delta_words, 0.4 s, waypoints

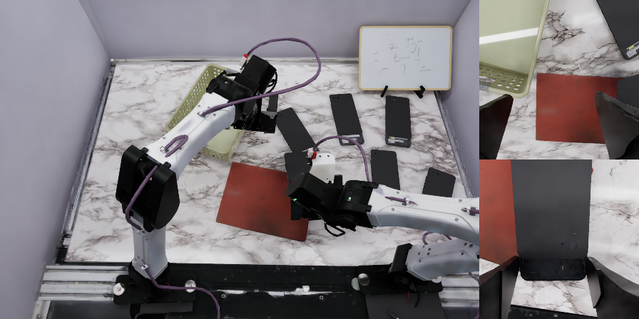R 158 849 338, -10 79 60, 99 5 10, 75. L 1 766 528, 9 86 51, 99 -2 -14, 92. Camera 940, -2 87 49, 100 2 0

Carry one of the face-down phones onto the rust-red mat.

R left 81 down 16 near 13 cw 14 tipright 3 close 14 L right 71 down 58 near 39 tipnear 12 cw 4 tipleft 2
